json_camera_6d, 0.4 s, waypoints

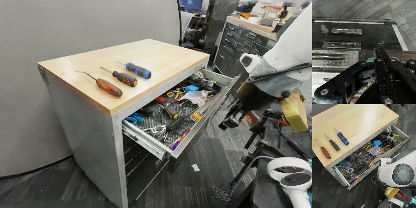R 205 64 462, -25 64 72, -60 48 -64, 0. Camera 253, 7 -81 -58
{"arm": {"position": [0.205, 0.064, 0.462], "rotation": [0.759, 0.594, -0.266, -0.601, 0.482, -0.638], "gripper": 0.000}}

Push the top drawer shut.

{"arm": {"position": [0.170, 0.088, 0.491], "rotation": [0.747, 0.593, -0.301, -0.607, 0.424, -0.673], "gripper": 0.000}}
